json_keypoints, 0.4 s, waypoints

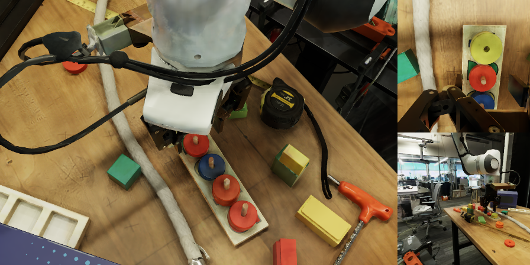R 569 31 40, -1 -2 -100, -95 31 1, 56. Camera 777 203 560, -36 -29 -88, -66 75 2
{"arm": {"points": [570.1, 33.6, 160.3, 604.7, 19.3, 40.1, 532.6, 43.1, 40.5]}}

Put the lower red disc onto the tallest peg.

{"arm": {"points": [572.1, 32.8, 147.5, 607.2, 20.6, 27.3, 535.9, 44.5, 27.6]}}
